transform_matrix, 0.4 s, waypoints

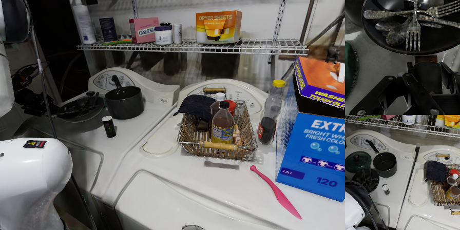R 331 446 96, 46 -58 -68, -84 -52 -12, 39. Camera -18 -371 463, 74 45 -51, 49 -87 -6
matrix: 0.285 -0.843 0.456 0.331 -0.626 -0.524 -0.577 0.446 0.725 -0.121 -0.678 0.096; gripper: 0.039

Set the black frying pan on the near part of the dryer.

matrix: 0.268 -0.842 0.468 0.334 -0.636 -0.519 -0.570 0.450 0.723 -0.145 -0.675 0.051; gripper: 0.000
